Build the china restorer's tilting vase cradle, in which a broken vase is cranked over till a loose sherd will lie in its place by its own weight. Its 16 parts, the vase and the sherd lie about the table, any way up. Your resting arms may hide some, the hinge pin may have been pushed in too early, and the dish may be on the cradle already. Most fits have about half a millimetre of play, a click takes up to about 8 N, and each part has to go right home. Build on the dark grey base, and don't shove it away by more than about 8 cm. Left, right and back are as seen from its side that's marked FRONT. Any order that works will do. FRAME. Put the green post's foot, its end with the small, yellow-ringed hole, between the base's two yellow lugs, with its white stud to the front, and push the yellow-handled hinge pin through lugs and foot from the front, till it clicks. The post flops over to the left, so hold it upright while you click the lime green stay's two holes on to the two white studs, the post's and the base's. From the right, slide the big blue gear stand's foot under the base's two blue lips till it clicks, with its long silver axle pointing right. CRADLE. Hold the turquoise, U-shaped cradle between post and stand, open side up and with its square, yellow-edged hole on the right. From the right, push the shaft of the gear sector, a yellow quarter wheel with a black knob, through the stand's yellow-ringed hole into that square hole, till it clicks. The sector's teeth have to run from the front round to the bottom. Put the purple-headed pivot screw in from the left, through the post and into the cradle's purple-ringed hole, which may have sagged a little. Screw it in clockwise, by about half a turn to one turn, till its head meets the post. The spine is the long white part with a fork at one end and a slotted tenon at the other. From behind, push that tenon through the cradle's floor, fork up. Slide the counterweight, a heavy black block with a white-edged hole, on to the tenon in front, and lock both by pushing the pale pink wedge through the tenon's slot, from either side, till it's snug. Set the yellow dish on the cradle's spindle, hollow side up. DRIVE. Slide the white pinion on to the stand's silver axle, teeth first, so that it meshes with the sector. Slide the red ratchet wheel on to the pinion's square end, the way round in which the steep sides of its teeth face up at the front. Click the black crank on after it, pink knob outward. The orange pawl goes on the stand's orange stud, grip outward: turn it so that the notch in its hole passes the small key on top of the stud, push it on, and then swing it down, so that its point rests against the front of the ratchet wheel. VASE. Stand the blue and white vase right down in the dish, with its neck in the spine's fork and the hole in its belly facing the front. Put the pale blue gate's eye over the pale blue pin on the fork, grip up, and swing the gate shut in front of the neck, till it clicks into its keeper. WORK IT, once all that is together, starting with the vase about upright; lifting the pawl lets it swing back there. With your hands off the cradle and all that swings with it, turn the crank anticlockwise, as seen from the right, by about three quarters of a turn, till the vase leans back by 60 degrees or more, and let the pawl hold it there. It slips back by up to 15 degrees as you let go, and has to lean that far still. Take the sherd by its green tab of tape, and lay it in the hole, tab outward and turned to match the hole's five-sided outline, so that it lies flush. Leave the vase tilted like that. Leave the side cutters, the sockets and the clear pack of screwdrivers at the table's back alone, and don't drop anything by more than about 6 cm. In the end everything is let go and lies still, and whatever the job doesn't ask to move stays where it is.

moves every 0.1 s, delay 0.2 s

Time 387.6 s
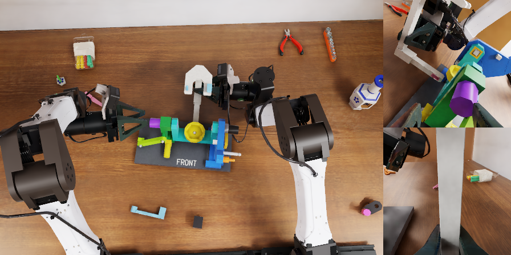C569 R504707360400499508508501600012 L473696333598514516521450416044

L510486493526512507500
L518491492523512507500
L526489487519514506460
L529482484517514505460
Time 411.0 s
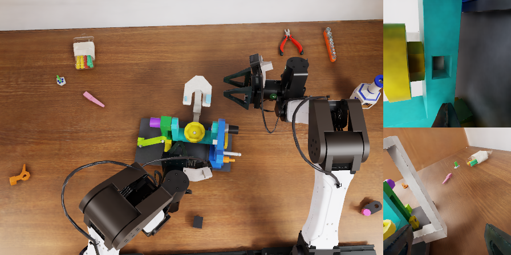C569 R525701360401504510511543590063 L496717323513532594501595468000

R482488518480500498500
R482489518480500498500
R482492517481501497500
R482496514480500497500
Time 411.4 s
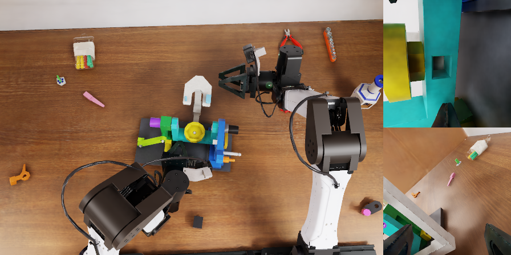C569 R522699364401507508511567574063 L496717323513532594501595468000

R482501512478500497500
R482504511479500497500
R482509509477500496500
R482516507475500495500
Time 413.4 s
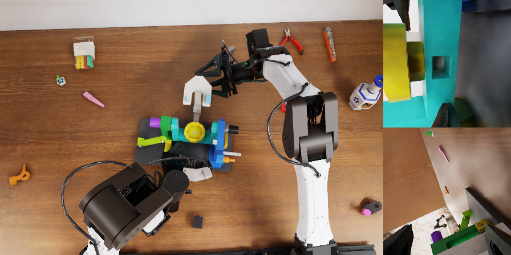C569 R508703363405529490531591472063 L496717323513532594501595468000

R491519498495498498500
R492516499497498499500
R493516499497499499500
R493516499497499499500
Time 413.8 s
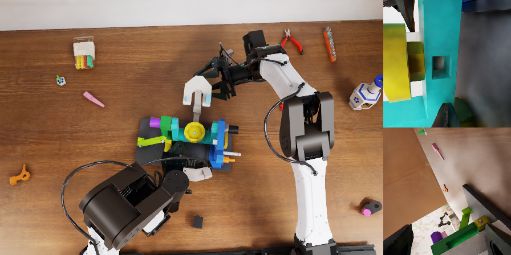C569 R507705362406531488533588466063 L496717323513532594501595468000

R493516498497498499500
R493515498
R495510499
R498502500
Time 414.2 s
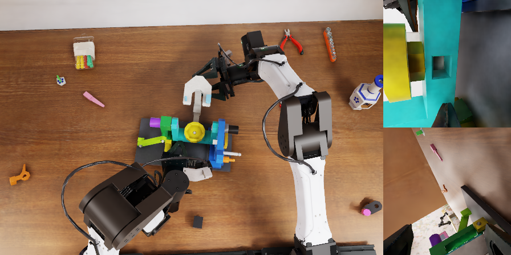C569 R506707362406531487534587464063 L496717323513532594501595468000

R500496502
R501496501
R501498501
hold
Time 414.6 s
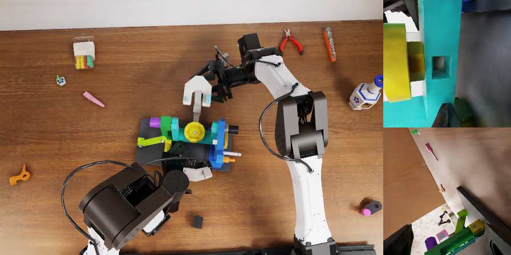C569 R505709361406531485535587464063 L496717323513532594501595468000

hold
hold
hold
R501500497
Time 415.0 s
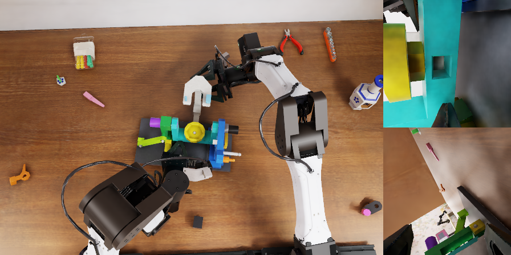C569 R505709361406531485535587464063 L496717323513532594501595468000

R502500494500501501500
R501501490
R500497486
R499485487
R498476489
R498475489
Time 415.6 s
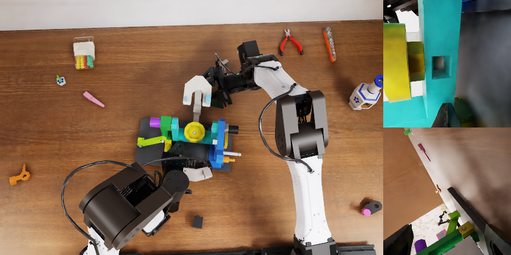C569 R505714359406531485535586462063 L496717323513532594501595468000

R497479487
R497484485
R496485484
R495484484
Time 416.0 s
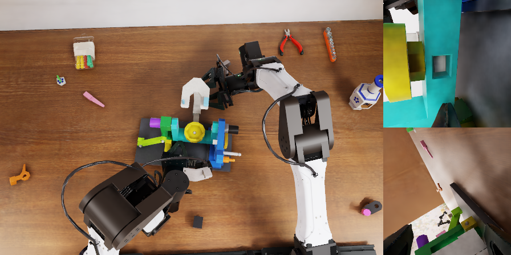C569 R506712357406531486534587463063 L496717323513532594501595468000

R495484485
R496484485
R496484485
R496484484
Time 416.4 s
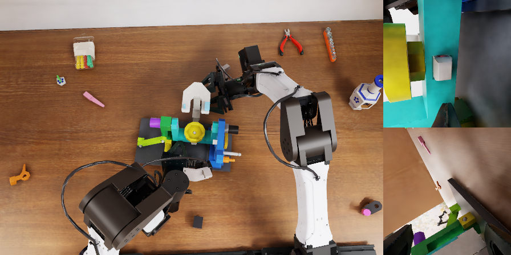C569 R505712353406531486534586463063 L496717323513532594501595468000

R496484484
R496484484
R496485484
R496485484
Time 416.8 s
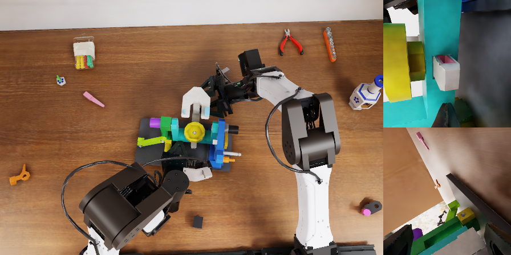C569 R505712350406531486534587463063 L496717323513532594501595468000

R495485483
R496485486
R495485486499499501500
R494486485
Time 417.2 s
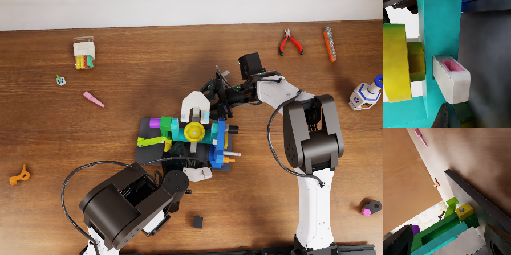C569 R505712347406532487534587464063 L496717323513532594501595468000

R494486486499498502500
R493486486498498502500
R492486484498498503500
R492486484498497503500
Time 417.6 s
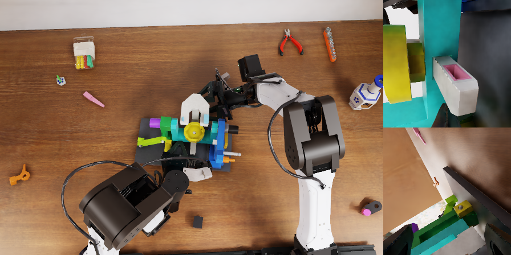C569 R504712346406532486535586463063 L496717323513532594501595468000

R493485485498497503500
R493484487498498503500
R493484488499498503500
R494484489499498503500
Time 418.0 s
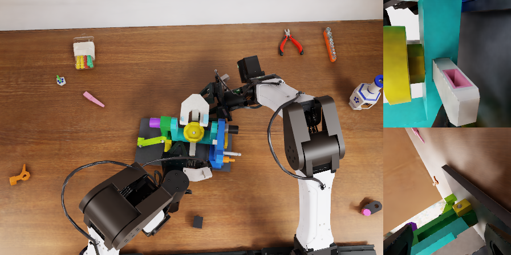C569 R504712345406532486535586462063 L495717323513532594501595468000

R494484489500498503500
R494485490499498503500
R494487490498498504500
R494487491498498505500
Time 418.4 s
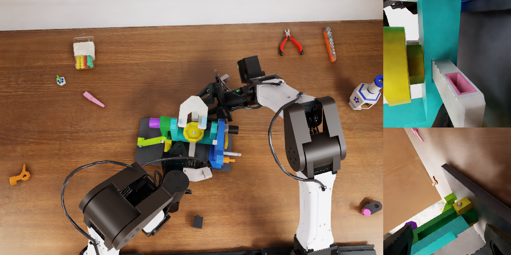C569 R504712344407533486536586463063 L495717323513532594501595468000

R494488492497498505500
R494488493496498505500
R494488493496497505500
R494488493496497505500
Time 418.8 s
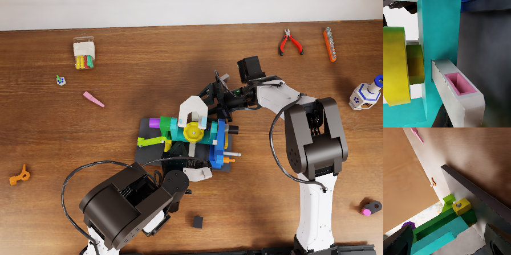C569 R504711344407535487537586465063 L495717323513532594501595468000

R494488493497497505500
R494487494497497506500
R494487494497497506500
R493487494497498506500
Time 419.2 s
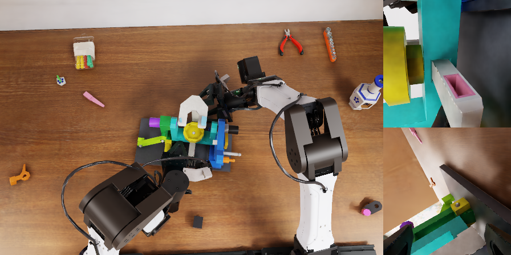C569 R504712344407535487537586464063 L495717323513532594501595468000

R493487494497498506500
R495487499497498506500
R496487503497499505500
R496487506498499505500
R497487508499499505500
R498487511499500505500
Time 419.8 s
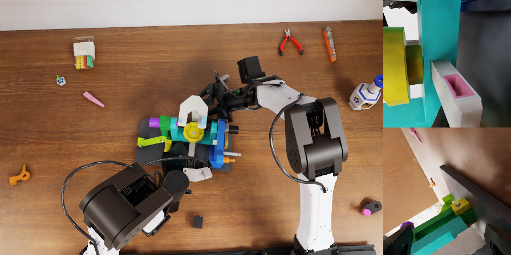C569 R504712344407536487538585464063 L496717323513532594501595468000

R499489512499500506500
R500489515500500506500
R501489516500501506500
R500489516501500507500
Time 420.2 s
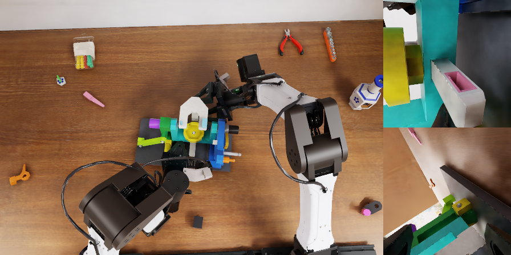C569 R504711345408537487539584463063 L496717323514532594501595468000

R501489515501500507500
R501489515502500507500
R500489515503500507500
R500489515503500507500
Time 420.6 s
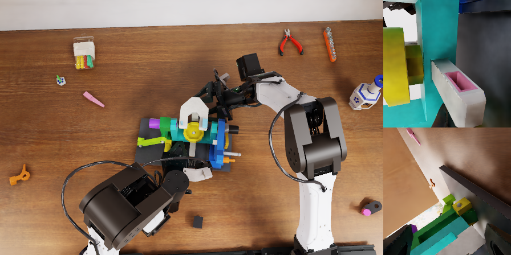C569 R504711345408537486540583461063 L496717323514532594501595468000

R501489515503500507500
R501489513503501507500
R504499510502502502500
R509518506500504493500
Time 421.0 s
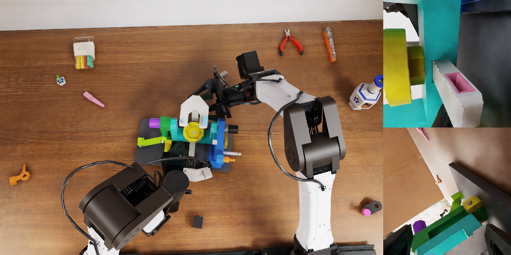C569 R502706346405529485533587462063 L496717323514532594501595468000

R509522506501504490500
R508522505501504490500
R507522505501503491500
R506520504501503492500
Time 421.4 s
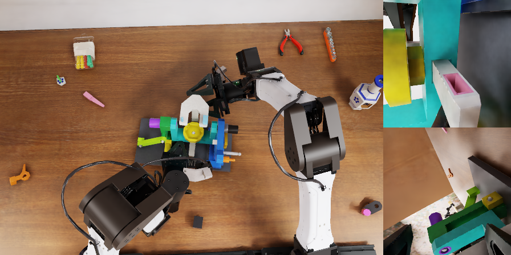C569 R502703347404524484528588463063 L496717323514532594501595468000

R504517502501502493500
R502514500500501495500
R501511499499501497500
R501507498
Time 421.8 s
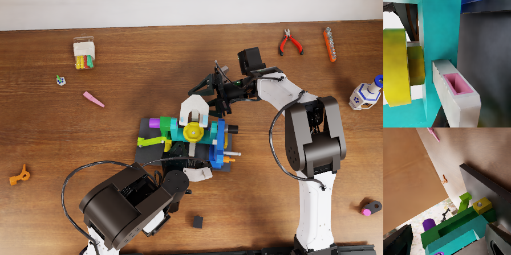C569 R503706348405529487532587463063 L496717323514532594501595468000

R500504498
hold
hold
hold
